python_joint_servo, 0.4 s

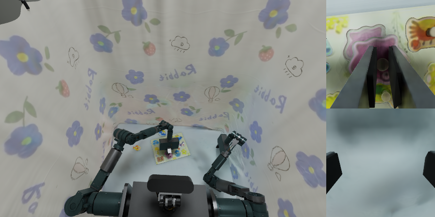R joints -68 105 121 -115 -27 127 48, 422 -405 77, -4 5 -100, -100 0 4, 80. L joints -17 113 64 -51 13 -71 -49, 409 4 45, -27 4 -96, -19 98 9, 10. Camera -71 21 1251, 62 3 -79, 5 -100 0
right.servo_j([-1.191, 1.827, 2.117, -2.000, -0.477, 2.218, 0.842])
right.gripper.move(0.080)
left.servo_j([-0.290, 1.975, 1.123, -0.890, 0.224, -1.236, -0.859])
left.gripper.move(0.010)

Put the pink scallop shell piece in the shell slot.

right.servo_j([-1.187, 1.828, 2.114, -2.000, -0.480, 2.221, 0.843])
left.servo_j([-0.257, 1.971, 1.090, -0.864, 0.264, -1.243, -0.880])
left.gripper.move(0.000)
